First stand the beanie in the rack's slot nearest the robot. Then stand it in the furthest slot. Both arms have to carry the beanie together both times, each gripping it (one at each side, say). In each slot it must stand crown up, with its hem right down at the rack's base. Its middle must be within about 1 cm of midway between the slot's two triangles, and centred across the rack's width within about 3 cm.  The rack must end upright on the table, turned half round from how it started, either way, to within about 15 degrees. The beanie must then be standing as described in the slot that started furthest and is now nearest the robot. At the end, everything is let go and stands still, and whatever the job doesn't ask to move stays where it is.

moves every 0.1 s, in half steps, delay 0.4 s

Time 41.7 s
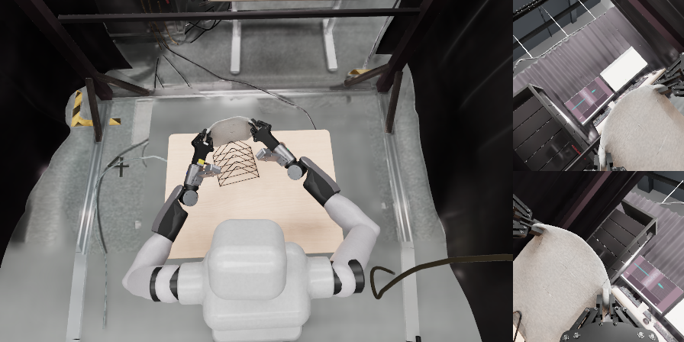C570 R494766398433486573562435544009e588758289 L452766388524486596575565490009e404767252

R500568500 L498566501
R502544503 L498542501
R499536503e477514497 L498536501
R499534503e475514497 L498534501
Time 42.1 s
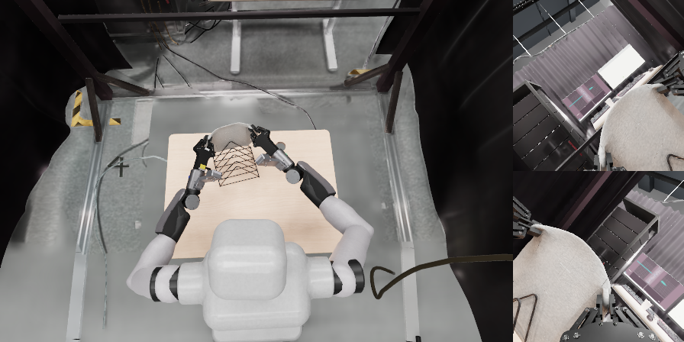C570 R493780398433486573561435545009e583762289 L452781387524486596575565490009e407769252

R501536502 L500536500
R503528501 L498528501
R503522501 L498522501
R501520502 L498518501
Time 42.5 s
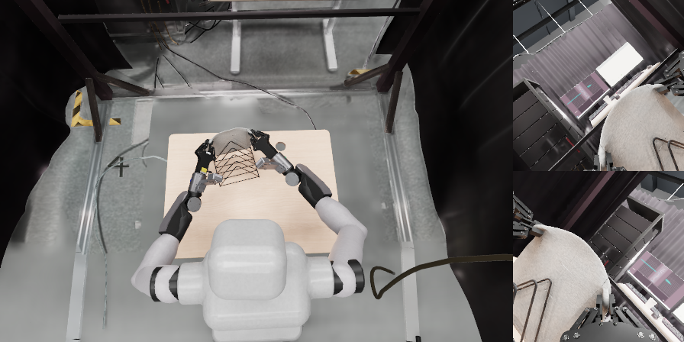C570 R493788398432487572561435545009e578764290 L452789387524487596575565490009e410771254

R501516502 L500514500
R501510502 L500510500
R501506502 L500508500
R501502497503500501492 L501504497503498501492
